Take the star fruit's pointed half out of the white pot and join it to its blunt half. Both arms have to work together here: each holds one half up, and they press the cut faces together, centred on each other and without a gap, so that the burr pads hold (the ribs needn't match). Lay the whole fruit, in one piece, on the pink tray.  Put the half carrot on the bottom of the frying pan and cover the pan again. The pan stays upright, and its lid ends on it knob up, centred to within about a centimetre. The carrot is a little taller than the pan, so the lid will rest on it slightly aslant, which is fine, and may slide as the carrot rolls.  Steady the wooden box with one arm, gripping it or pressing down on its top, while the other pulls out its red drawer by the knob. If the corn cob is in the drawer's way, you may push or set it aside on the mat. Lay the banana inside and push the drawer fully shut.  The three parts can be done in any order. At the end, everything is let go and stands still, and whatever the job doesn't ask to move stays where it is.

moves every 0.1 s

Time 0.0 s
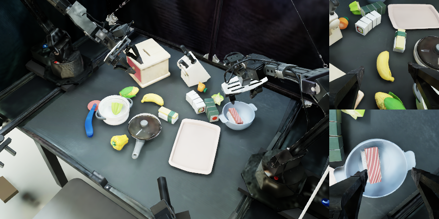C548 R574701445512597523595483524062 L479689476578550462463487408061

R499500501500496500500 L498501497498498503500
R498501503499492500500 L496502495496496506500
R497501505499487500500 L494503489493493511500
R496500508499483501500 L493500486491491514500
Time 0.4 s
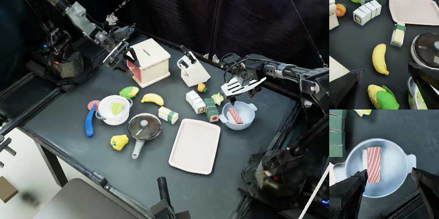C548 R573702445510597522591482538062 L476692474574557464471478407061

R497499510499481501500 L494498483491489515500
R497498512499482501500 L495497482491488515500
R496496514499482502500 L494497482492487514489
R495496515499481502500 L494498483494487514489
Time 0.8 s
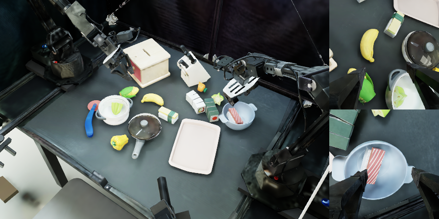C548 R571702447505598520576484563062 L472694469566568468494463407054

R496495515500481502500 L495498483496487513493
R496496514500481502500 L495498484497486514500
R496496514500482502494 L495498484497485514500
R496496514499482502494 L494498483498484514500
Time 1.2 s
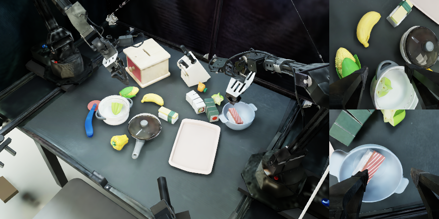C548 R570703449499598518556486582058 L469696463556579477520460410050

R496495515499481502500 L494499483499483513500
R496495514499481502500 L494498483499483512500
R496496513499482502500 L495498484500482511500
R496496513499482502500 L495498484501482511500
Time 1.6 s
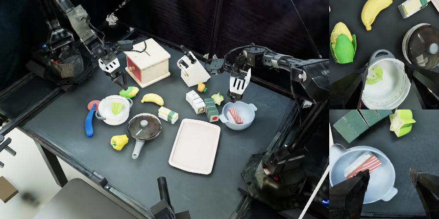C548 R568703452494599513531489594056 L465697458545588489546466418050

R496496513499481502500 L494498484503481510500
R496496513499481502500 L495498485503481509500
R497495513499481502500 L495498485504481508500
R497495513499481502500 L495498485504480508500
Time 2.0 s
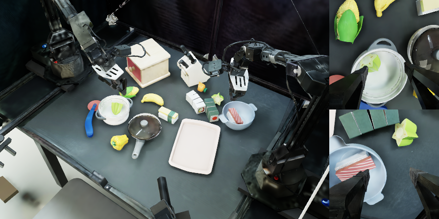C548 R566703455491599508504492600056 L462699454534594503569477432050

R497495513499481502500 L494498485505480507500
R497496513499482501500 L494498485506480506500
R497496513499482501500 L494497485507480505500
R496495513499481502500 L494498485507480504500
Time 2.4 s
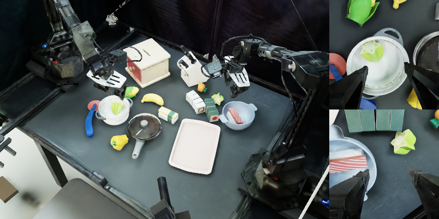C548 R565703458489599503477495597056 L459701449523596519586489451050

R497495512498481502500 L494498487508480503500
R497495512498481502500 L495498487508480503500
R497495512499481502500 L495499487508480502500
R497495512499481501500 L494501488508480502500
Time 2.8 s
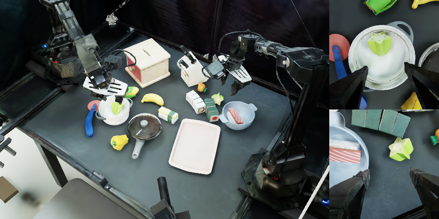C548 R563704460489599496451498587056 L456703445511593534597498474050

R497495513499481501500 L496506494506486501500
R497495512499480501500 L500511500503492500500
R496496512499480501500 L502506501500497500500
R496495512499480501500 L503500500
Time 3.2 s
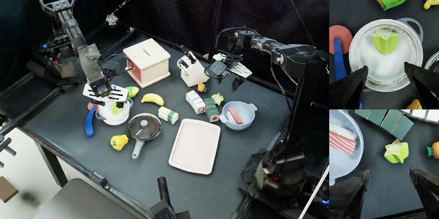C548 R563704463491599491430500571056 L455707444507592538599500483050

R496496511498480501500 L502496501
R495495510498479501500 L503496502
R494496510499479501500 L503496502
R494497510499479501500 L502496502
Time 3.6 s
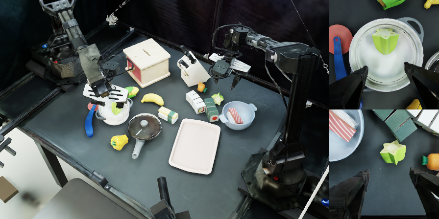C548 R562705466494599485413502550056 L455707444506592538599500483050

R494498509499479501500 L502496502
R494499509499479501500 L502496502
R495500506500487501500 L501497501
R497501504500494501500 L501497500
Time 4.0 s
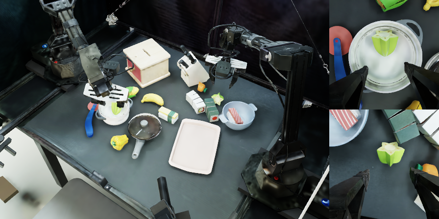C548 R560707468497598481405503530056 L455707444506592539599500484050

R498501503 L500498500
R499500503 L501498499
R498500503502499501500
R498501502
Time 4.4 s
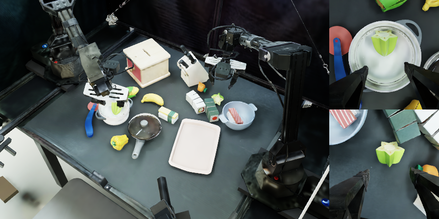C548 R560708469497598482404502529056 L455706444507592538599500484050

hold
hold
R500499498
R499498498
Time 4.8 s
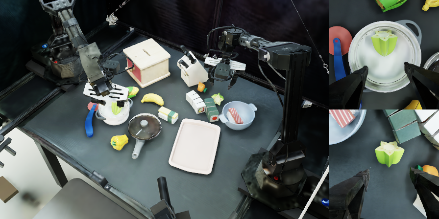C548 R560709469497598482404502528056 L455706444507592538599500484050

R499497499
R499496500
R500497500
R499497500
R500497500
R501497500
hold
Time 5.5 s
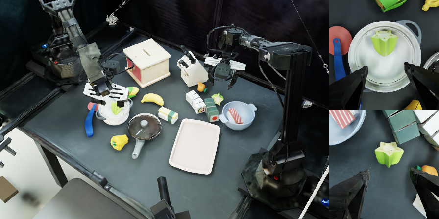C548 R560709468497598483404502528056 L455706444507592538599500483050

hold
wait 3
R500509500499501500500 L501506504501500499500
R500519501498503500500 L501513509
R500530498497503499500 L502522514
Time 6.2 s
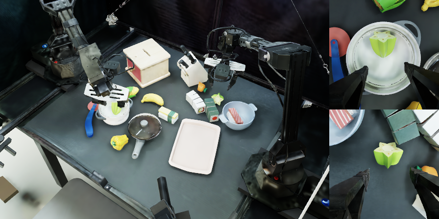C548 R559711469496598482404501529056 L456708445508592538598498483050

R500536496497502499500 L501526515
R501533495 L500525514
R500528495 L498524514503500501500
R500523495 L498522512503499501500
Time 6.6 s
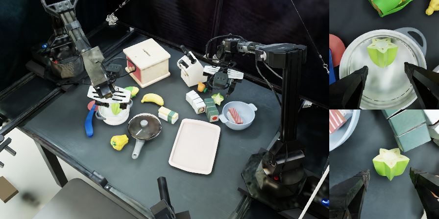C548 R559719468496598482405502530056 L457714448509592538598498482050

R499518496 L498519510503499501500
R499513496 L498516510503499501494
R500510497 L498514511503499502494
R500507498 L498512510503499502500
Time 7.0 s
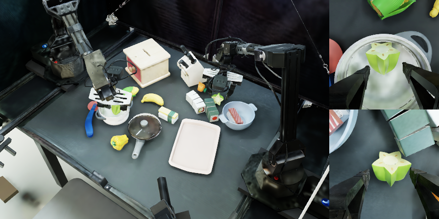C548 R559722467496598482405502530056 L458718450508592538598498483045

R500508498 L497511510503498502500
R500508498 L497510510504499502500
R500507498 L497511512504498503500
R500504498 L498511514505498503500
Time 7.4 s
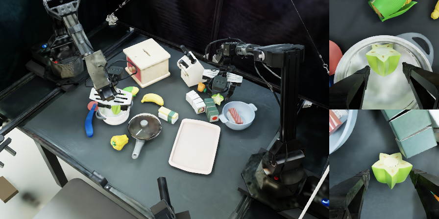C548 R559723467496598481405502530056 L458718451507592539599499483045

R500503499 L498511513505498503500
L498509511504499502500
L496507507503500502500
L497506506
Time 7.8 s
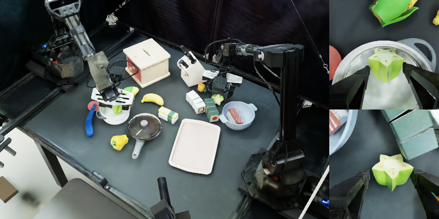C548 R559723466497598480405503530056 L458720453506591541599500484045

L496506505
L496506506
L497504504
L498503502
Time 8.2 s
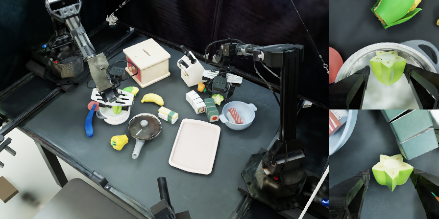C548 R559724466497598480405503530056 L457721454505590543599502484045

L499502502
L499501502
hold
hold
hold
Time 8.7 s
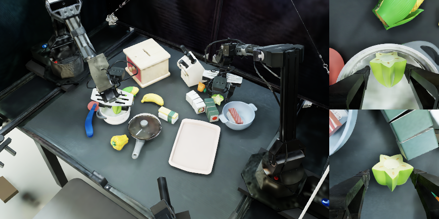C548 R559724466497598480405503530056 L457721454505590543599502484045

R500500500500500500460 L500500499500500499460
R499500500500500500460 L500500500500500500460
R500500500500500500460 L500500499500500500461
R500500499500500500460 L500499499500500500461
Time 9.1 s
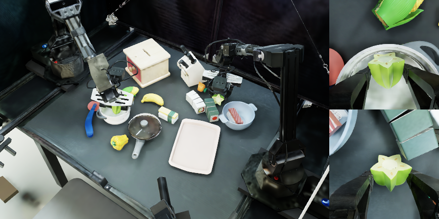C548 R559724466497598480405503530043 L457721454505590543599502484039

R500500500500500500460 L500500500500500500461
R500499501501500500460
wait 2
R500491501 L499496493
R500482502 L498494486
R500462503 L498481484
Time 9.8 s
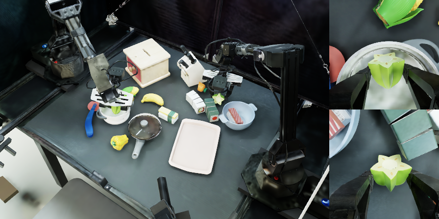C548 R559721466497598479405504530043 L457720453504590544599503485039

R499444504 L499471486
R487442498506500507490 L501454489
R476446491509500513490 L503439490497501497490
R466454484512501517490 L514443482494503491490
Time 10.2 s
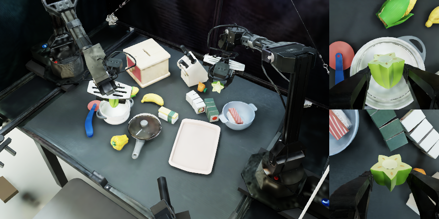C548 R555703465488598486405493532043 L457706450505590544599502485039

R461461479512500519490 L523453475490505485490
R458465478513500520490 L531461471489507482490
R459465478513500520490 L533464469488507480490
R460465478513501520490 L534465469488507479490
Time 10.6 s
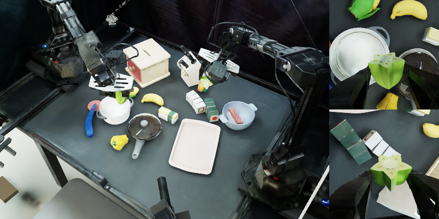C548 R541691457466594501410467529043 L466694443525591533596481479039

R460465478513501520490 L534463467487507479490
R460465478512501520490 L534463468487507479490
R460466478512501520490 L534461468487508479490
R460466479512501520490 L534461468487508479490
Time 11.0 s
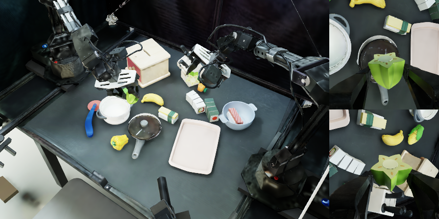C548 R527678450444582515421443522043 L478685433547586519587457476039

R460467479512501520490 L534460468487508479490
R460467479512501520490 L534460469487507479490
R461466480512502520490 L533459468487508479490
R464470481511502518490 L533458468488508478490
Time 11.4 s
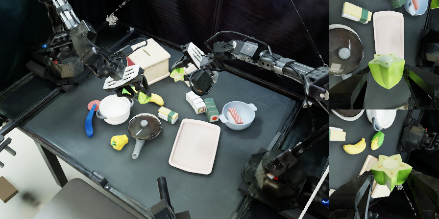C548 R512667442427563527437423511043 L489675424567574504573436478039

R467473480509502517490 L533457468488508478490
R479484483505502511490 L528463473490507482490
R489493486502502506490 L522471480492506486490
R496499491 L518478486494504489490
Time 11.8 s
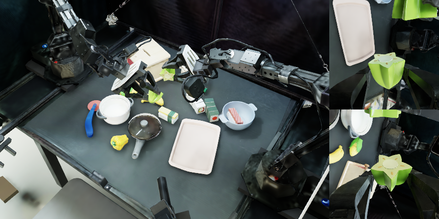C548 R505661436420552531447415505042 L496666417579561492558421481039

R497500493 L516480489495503491490
R497501495 L512484491497503493490
R499503498 L510486497498502495490
R500502500 L508488501498501497490
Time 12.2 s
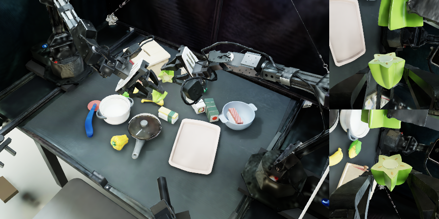C548 R504660434420551532448415505042 L499664415582556488554418481039

R500502502 L507489504498500497490
R500503502 L506490504498500497490
R500503502 L504489505498501497490
R500502502 L504488506498501497490
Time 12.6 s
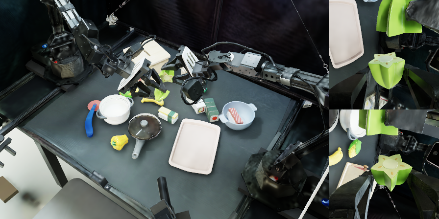C548 R504660434420551532448415505042 L501664416583555488553417482039

L504488506
R499503500 L503490504
R500503501 L502490502
L501490501
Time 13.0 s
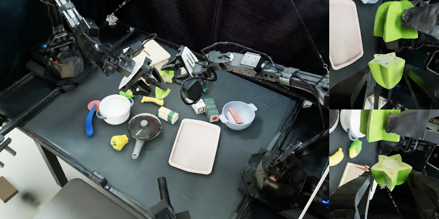C548 R504661434420551532448415506042 L501664417583555488553417482039

L500490500
L501490501
L501492501
L501495500
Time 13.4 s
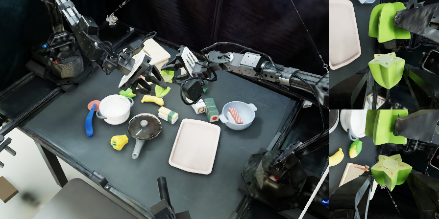C548 R504661434420551532448415506042 L502662418583554487551416483039

L501498500
L500498499
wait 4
R497501497 L502499502501500500490
R495502492499501500490 L503498504502499499490
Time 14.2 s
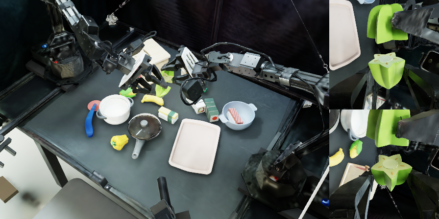C548 R504661434421552532448415507042 L502662418584553487551416483039

R495502493 L504499505503499499490
R497500495 L504499503504499499490
L503499502
hold
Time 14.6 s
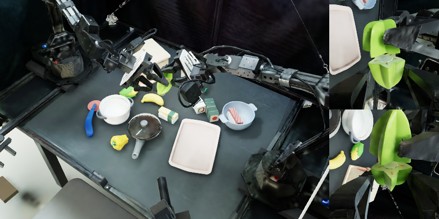C548 R503662432421552532447415507042 L503661420584553490551416481039

R499498499 L501501498
L501500498
R499498497 L502501501
R499499494 L502501503
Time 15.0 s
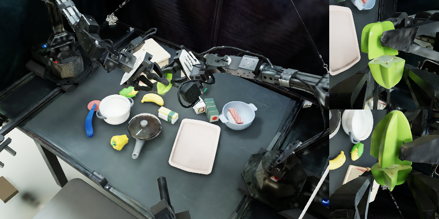C548 R503662432421552532448415508042 L503660420584553490550416481039

R498499493 L502501506
R498499492 L502503507
R498500493 L502502509
R498501494 L502501509
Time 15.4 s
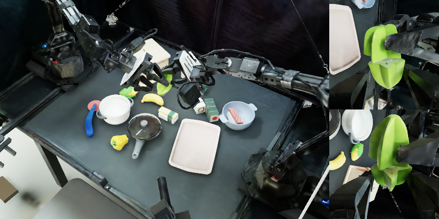C548 R503662431421552533448415508042 L503661419584553489550416480039

R498500495 L503501509
R498500495 L503501509
R498500494 L503501509
R498500494 L502501510
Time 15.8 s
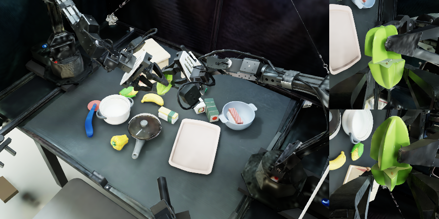C548 R503662430421552533448415508042 L503661420584553488550416480039

R498500494 L503501509
R499500496 L502501507
R499500497 L501501505
R499500496 L502501507
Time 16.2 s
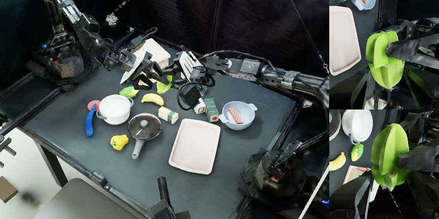C548 R503662430421551533448415508042 L503661421584553489550416480039

R499500495 L502501507
R499500494 L502501508
R499500494 L503501509
R498500494 L503501509
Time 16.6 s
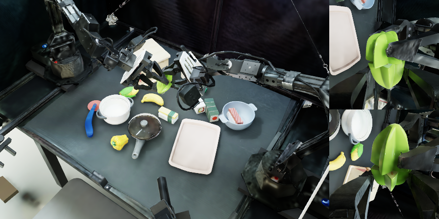C548 R503662430421551534448415508042 L503660421584552488549415480039

R498500494 L503502509
R498502494 L503502508
R498501494 L503501509
R498502493 L503502508
R498501494 L503501509
R498501494 L503503509
R498501494 L503502509
R499501495 L503502509
R499501494 L503501509
R498501494 L502501508
R498501494 L503502509
R498501494 L503502509
R498501494 L503502508
R499501494 L503502508
R498501494 L502502508
R498501494 L503502509
R499500496 L501501505
R500499498 L500500501
R499499498
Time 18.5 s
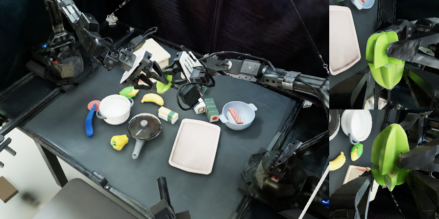C548 R503661430421551534449415509042 L502660421584552488549415480039

R500499498
R500501498 L500501501500498501514
L500502502500498501514
R500500498 L501502502501498501511
